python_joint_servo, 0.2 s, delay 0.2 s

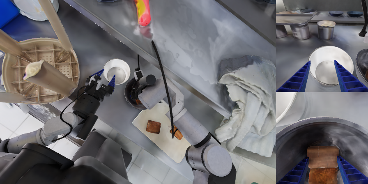R joints -94 -15 81 -67 -81 68 -68, 401 105 27, 15 19 -97, 80 -60 1, 64. L joints 25 39 -20 -144 -41 49 23, 363 282 121, 96 14 -26, 14 -99 0, 58. Camera 213 147 760, 24 -5 -97, 56 -81 18
right.servo_j([-1.642, -0.255, 1.407, -1.167, -1.419, 1.185, -1.187])
right.gripper.move(0.064)
left.servo_j([0.428, 0.679, -0.356, -2.515, -0.723, 0.851, 0.408])
left.gripper.move(0.058)

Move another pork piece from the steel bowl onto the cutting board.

right.servo_j([-1.681, -0.395, 1.427, -1.509, -1.242, 1.144, -0.842])
right.gripper.move(0.063)
left.gripper.move(0.059)
